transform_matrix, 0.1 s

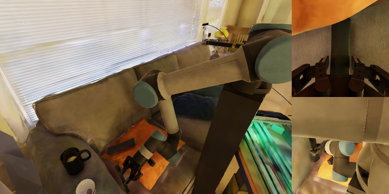R 301 447 123, 14 79 -60, -98 22 5, 46. Camera -75 672 907, 59 -60 -55, -72 -70 0
matrix: -0.167 -0.975 0.145 0.301 -0.576 0.216 0.788 0.447 -0.800 0.048 -0.598 0.123; gripper: 0.046

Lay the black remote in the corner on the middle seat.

matrix: -0.144 -0.977 0.159 0.301 -0.544 0.212 0.812 0.444 -0.827 0.030 -0.561 0.138; gripper: 0.006
